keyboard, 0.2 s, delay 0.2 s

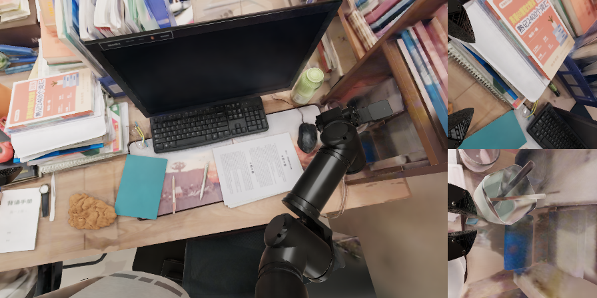R 436 727 233, 55 83 7, 18 -4 -98, 21. L -558 546 118, 31 83 46, 84 -2 -54, 92. Camera 780, 1 97 25, 100 -1 0

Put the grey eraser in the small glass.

R> d2 f10 w1 x1
